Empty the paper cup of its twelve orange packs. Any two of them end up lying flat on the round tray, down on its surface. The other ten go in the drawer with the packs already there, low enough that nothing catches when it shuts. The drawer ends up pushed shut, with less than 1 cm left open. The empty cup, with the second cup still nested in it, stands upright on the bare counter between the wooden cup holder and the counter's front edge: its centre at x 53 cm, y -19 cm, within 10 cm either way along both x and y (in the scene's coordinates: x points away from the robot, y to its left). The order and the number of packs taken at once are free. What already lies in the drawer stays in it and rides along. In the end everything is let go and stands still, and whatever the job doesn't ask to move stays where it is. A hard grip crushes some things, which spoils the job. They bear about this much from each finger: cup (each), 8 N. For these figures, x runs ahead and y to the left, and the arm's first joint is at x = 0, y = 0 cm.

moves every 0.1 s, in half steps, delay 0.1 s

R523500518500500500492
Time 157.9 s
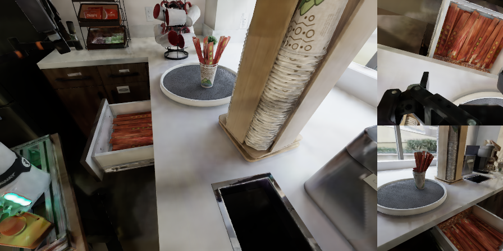C543 R435533343512599509454498589084e325485277

R547500536500500500492
R570498554500500500494
R567496551
R573494559501500502491
R579492563501500502491
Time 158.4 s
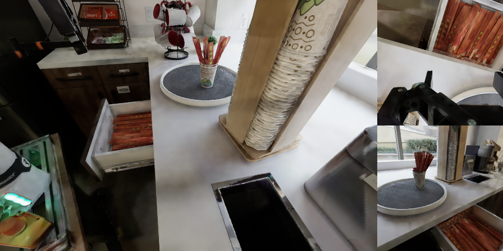C543 R442534347512599509453498588075e331480281

R584488569500500500494
R569488561
R573490564501502502492
R576490566503502501492
R583488572503504501492
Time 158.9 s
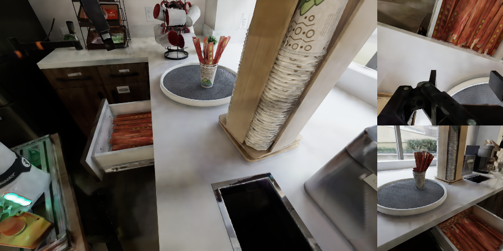C543 R454534356512599508452499588063e343473288

R570490563
R571490564503504501492
R575490569503502501492
R582490575504502500494
R568490563
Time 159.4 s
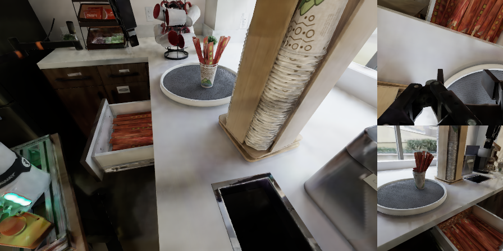C543 R467534365513599508452499588051e356468296

R574492565505502502492
R576492566505504502492
R584490574504502500494
R573490564
R574492567504502500493
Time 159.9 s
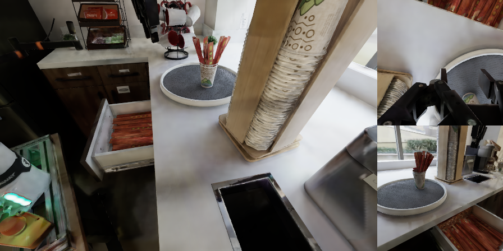C543 R479534374513599508452499588043e368467304

R577492568504502500493
R584490574506502499495
R571490564507502501500
R575492565507502501488
R579492567509502500488
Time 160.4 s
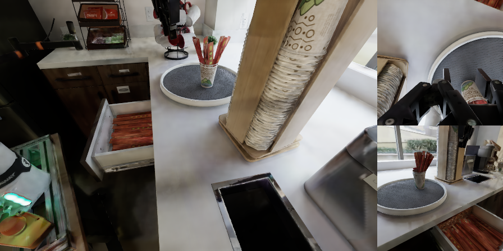C543 R491534383513599509452498588034e380468312

R585492571508502499491
R572492562506500499500
R575492565508500499500
R579492567511498500500
R583490572513498499500
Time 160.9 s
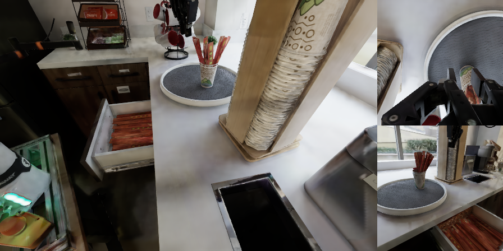C543 R503534393514598512452496588023e391471320

R571492560510498498500
R576492560512496497500
R581492562514494496500
R585490567517492494500
R578490557515492495500
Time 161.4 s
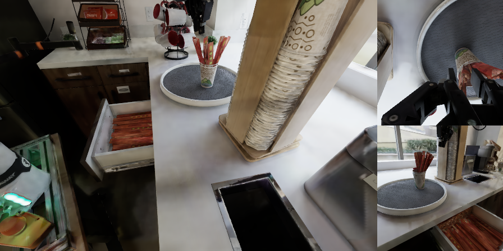C543 R514534403516597517452492587023e401476326

R574492552515492495500
R567492546515494495500
R561490543515494495500
R552490538515494495500
R546490534513494494500
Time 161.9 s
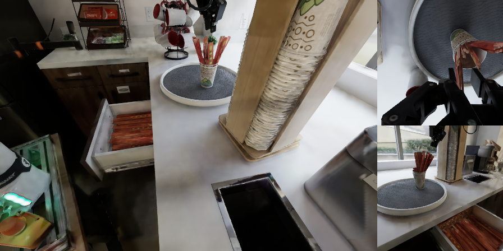C543 R524534410517595524450488585023e410482331

R539490528511494495500
R534490526509494496500
R530490524510494498500
R530490524510496498500
R530492522510496498500
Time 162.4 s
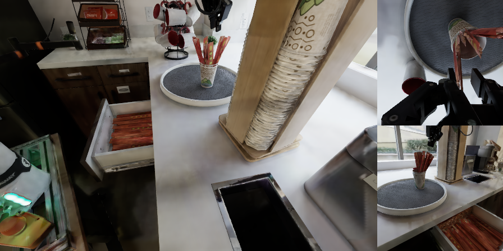C543 R529534413519594528448486584023e414485333

R525492517508496499500
R520492515508496499500
R515492513506496499500
R511492510506496499500
R510492508506496499500
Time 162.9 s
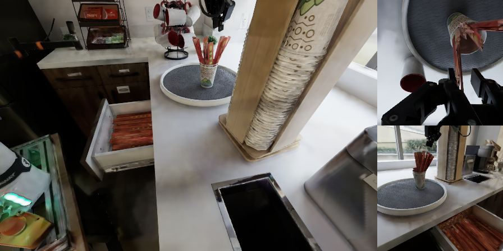C543 R531534415519594529448484584023e416487334

R508492507506496499500
R509494505
R505496502
R503498503
hold
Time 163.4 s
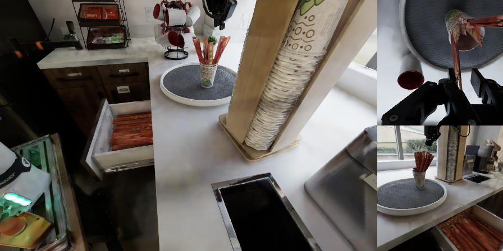C543 R532533416519593532447482583023e417488334

hold
hold
hold
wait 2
R508522507499498498500
R513540514501496497500
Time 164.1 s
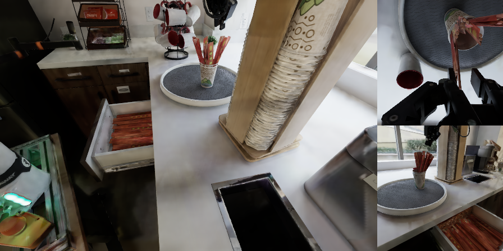C543 R532533416519593532446482582023e417489334

R515552518
R512554517
R508546514499496498500
R502536510
R499528507
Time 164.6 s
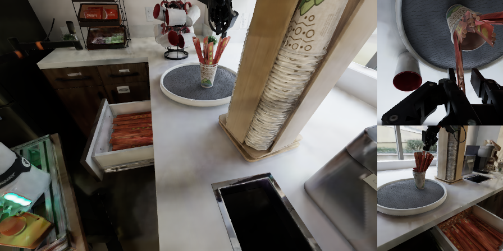C543 R536541419520592533445482581023e419491335

R498522505
R496522506
R495522504
R496522506
R495520504
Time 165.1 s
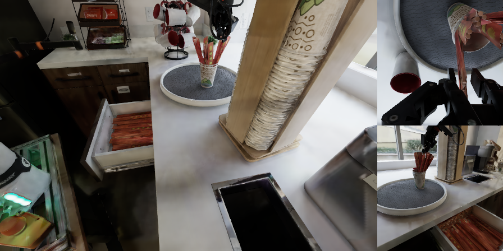C543 R537545421520592534444483581023e421493336

R495514502
R492510501
R491506500
R491504500
R491504500
R491504500
R491504500
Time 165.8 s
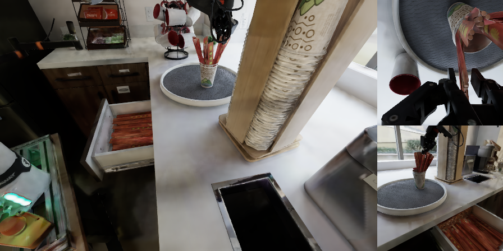C543 R537546421520592534444482581023e421493337

R492502497
R493500494
R495498494
R497496493
R497494493
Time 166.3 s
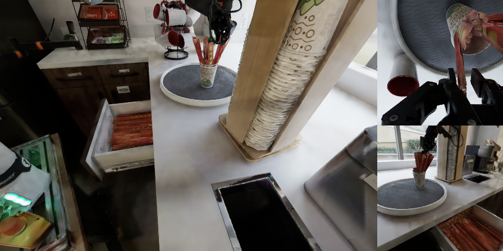C543 R536547422520592534444483581023e421493337

R499496494
R500498496
hold
hold
hold
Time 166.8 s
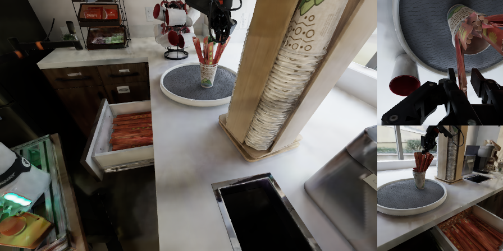C543 R536546421520592533444483581023e420492336

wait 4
R501502502500500500477
R501502502500500500476
R501502502500500500479
R500502500500500500489
R500502500
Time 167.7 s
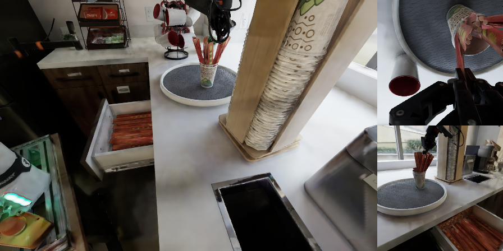C543 R536547421520592533444483581004e420492336

R500502500
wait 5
R504484498
R505468498
R510438493
R514408492
R512384483502502499496
R511374480505502496496
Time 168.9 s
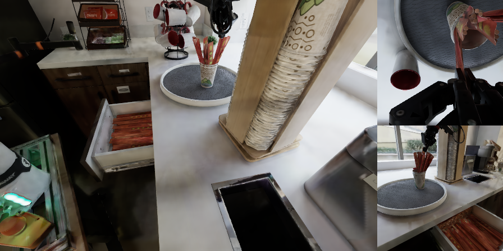C543 R536539420521592534443483581004e420492336

R505372472509506491496
R494372463512506488496
R488408468509506491496
R486442478507504497496
R488478488
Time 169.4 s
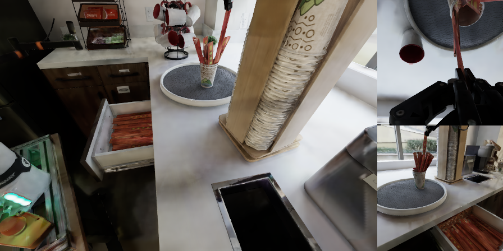C543 R537518416528589537443484581004e418489334

R494498496
R499502498
R499500498
R499494498
R497494499
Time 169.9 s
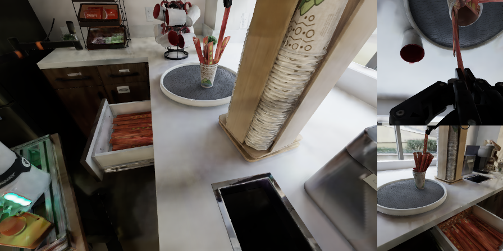C543 R537517415528588538443483581004e416487332

R496494500
R496496502
R496498502
hold
hold
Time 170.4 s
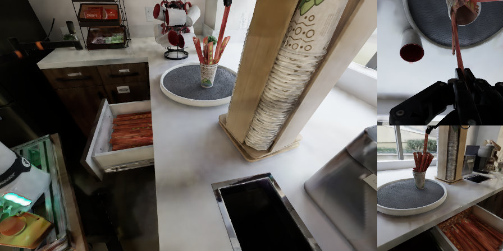C543 R536516415528588539444482581004e416486332

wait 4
R492504473487490495496
R482506447474482492496
R465514432462472489496
R449518426455466488496
R425528446453466488496
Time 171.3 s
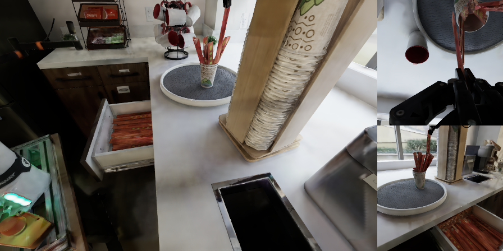C543 R535517410529590533438491578004e413484331

R408534467452466491496
R416530483462472493496
R413532493464472492496
R414534495464474492496
R421532496465474492496
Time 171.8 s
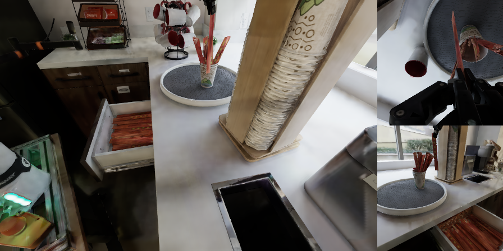C543 R521522408530594517426511566004e404478329

R421534505465474490496
R424536511464472488496
R436532509466474489496
R442536518466474489496
R450540525466474487496
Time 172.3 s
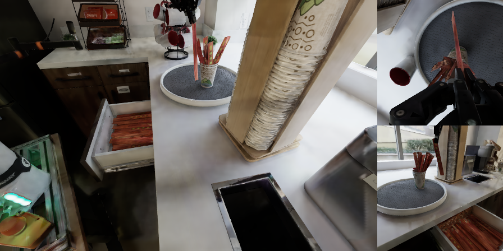C543 R506530413532595504418526551004e397475329

R463534521469478490496
R475538531468478488496
R486542542466478489496
R495540542469480490496
R501550550467480491496
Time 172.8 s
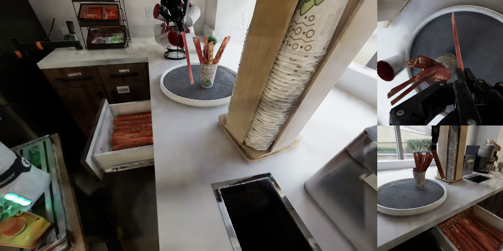C543 R497538420538592493413538532004e394475332

R507554554465480490496
R513550553466480489496
R512558551466480489496
R513564547465480490496
R514554535469482490496
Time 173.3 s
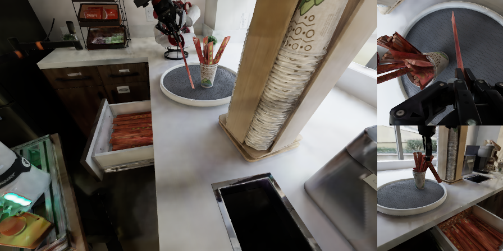C543 R493551429544588484412546513004e397480340

R509560525469482490496
R505562515469482490496
R508546507474486490496
R508550512476486491496
R510552517478488490496
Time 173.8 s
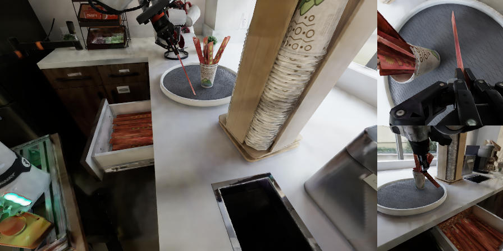C543 R491565433550583476414551497004e399484347

R523554536486488493496
R534558555493490494496
R542552558498494496496
R554558566503494497496
R559566572505494498496
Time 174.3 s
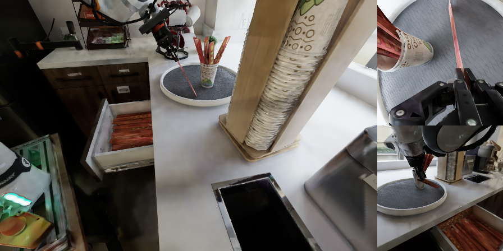C543 R490574438553581475415552489004e401489352

R559564568505494498496
R561568562507494497496
R562566555507494497496
R560562550505494498496
R557554542505496498496
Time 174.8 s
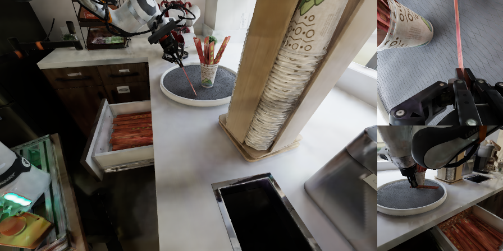C543 R496584447553583481415552489004e406497358

R551546536
R547540531503496497496
R541534528
R538530525
R537526523501496497497
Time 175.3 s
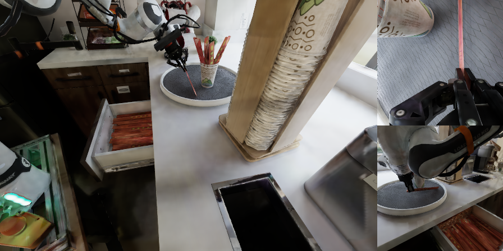C543 R500591451553584484415552489004e409503361

R534524522
R536524521
R533524520501496497497
R531518519501496497520
R528514518500496496520
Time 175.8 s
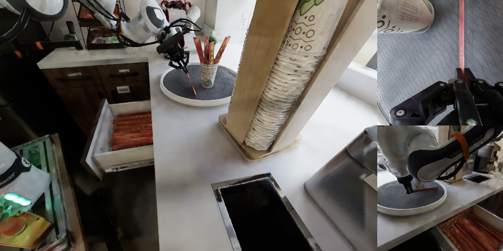C543 R502594452552584485415551489004e411506362

R524510515500496496518
R524504513498498496509
R525500511
R525498511
R523498507
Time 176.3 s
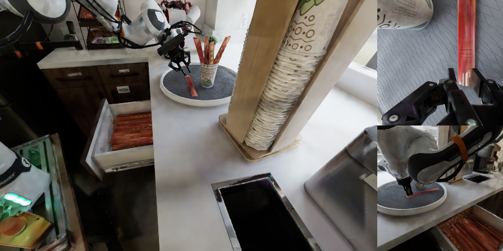C543 R503596454552584487415551489023e411507362

R518496505
R511494504
R503494503
R498494501
R497496497
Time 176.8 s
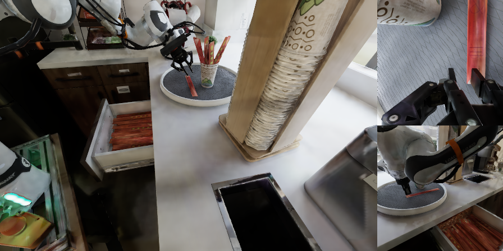C543 R506596455554583487416552489023e412510363

R496496495
R498498495
R499500494
R500500496
hold
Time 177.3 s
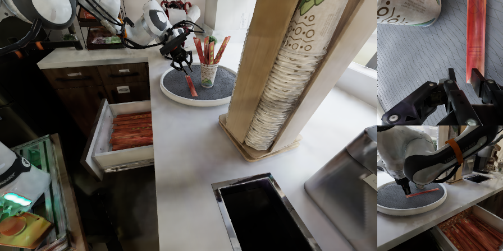C543 R505596455554583486416553488023e412510364

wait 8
R485472496
R473444495
R479400483508506503500
R488364473514512507500
R503346459524522513500
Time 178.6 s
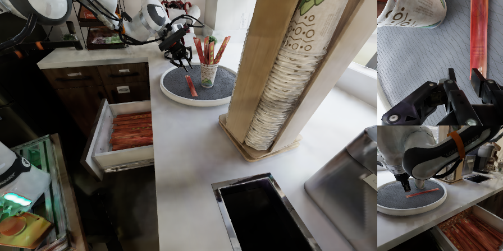C543 R505588455555582486416554490023e411507362

R514346448531528521500
R523352444538530525500
R528358446539530524500
R530370451540530526500
R530378455542530525500
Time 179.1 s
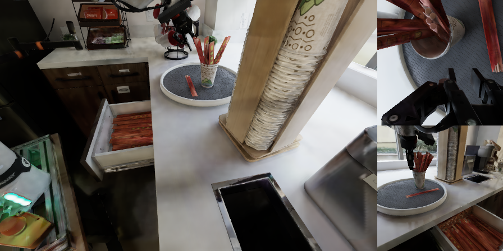C543 R511559445546589494413547516023e410495352

R532396459542532525500
R535410462544532524500
R536428464544534524500
R538442463544536524500
R538456463544536524500
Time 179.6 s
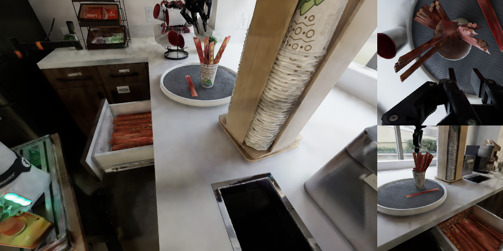C543 R519540435535593508414529543023e413490343

R538466463546538523500
R539476465547538522500
R542480466549538522500
R528488480537528514500
R524492480533526514500
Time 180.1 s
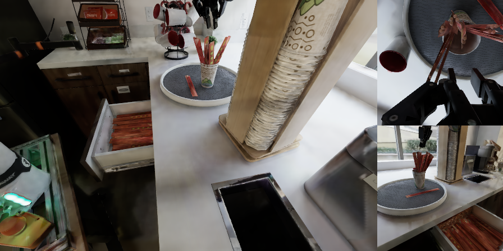C543 R528535426526594524424505565023e416489336

R518492485532524512500
R516490486532524512500
R512490488526518508500
R510490489523518507500
R509490491521516508500
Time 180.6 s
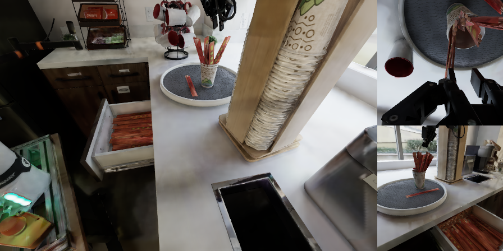C543 R532535421523591534432491573023e417488332

R508490494521516508500
R509490491520516506500
R511490491520516506500
R511490491520514506500
R509490491518514505500
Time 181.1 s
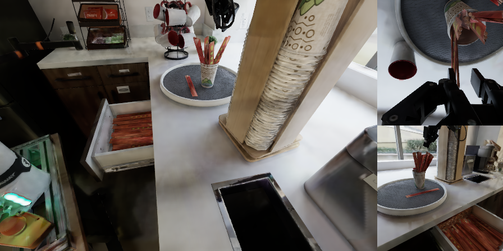C543 R535535419522589539438482577023e418487330

R505490498515510504500
R503490501512508501500
R500490504512506501500
R498490505511506500500
R498490505509506500500
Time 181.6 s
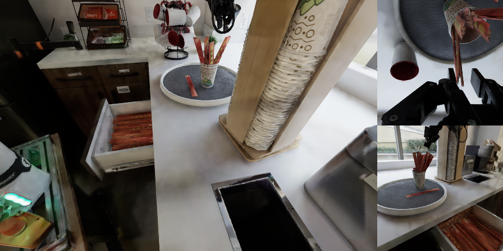C543 R536535417522588541441479578023e418487329

R500490504509506500500
R498490501507504501500
R500494500
hold
hold
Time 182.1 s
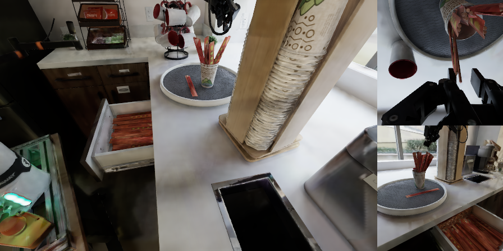C543 R535533418523587544443476578023e417486328

hold
hold
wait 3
R510520513501498497500
R517538523501496497500
R520550530501494497500
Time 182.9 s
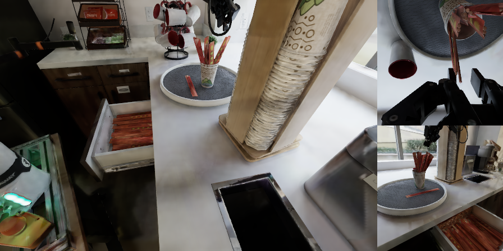C543 R535534418523587544443475578023e417486328

R523552531501494497500
R523548531501494497500
R521538528500494496500
R520530524500492496500
R519522522500492496500
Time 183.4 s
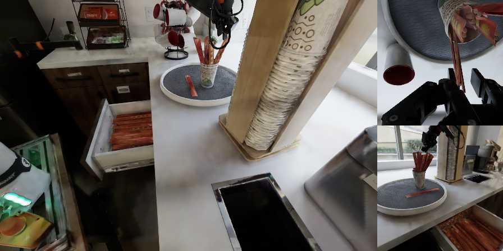C543 R537542422523586545443474578023e420489330

R518520520500494496500
R518518520500494496500
R519518522500494496500
R519518522498494496500
R517512519498494496500
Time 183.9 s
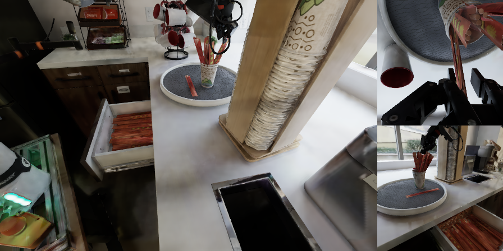C543 R538546423522586546443474578023e421490331

R518508516498494496500
R517504514498494495500
R517502512498494495500
R517502512498494495500
R516502510498494495500
